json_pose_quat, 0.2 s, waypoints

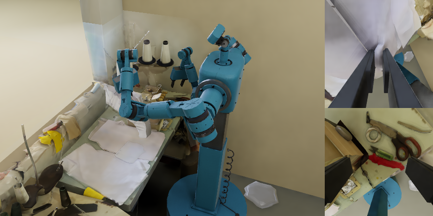R 392 -424 178, 26 -4 -96, -65 -75 -15, 72. L 512 73 355, 1 -27 -96, -55 -81 22, 9. Camera -259 1452 1332, 31 -76 -56, -93 -38 0
{"right": {"position": [0.392, -0.424, 0.178], "rotation": [0.029, -0.926, 0.352, -0.131], "gripper": 0.072}, "left": {"position": [0.512, 0.073, 0.355], "rotation": [0.127, 0.950, -0.283, 0.042], "gripper": 0.009}}

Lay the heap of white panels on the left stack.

{"left": {"position": [0.502, 0.114, 0.345], "rotation": [0.119, 0.954, -0.276, 0.009], "gripper": 0.000}}
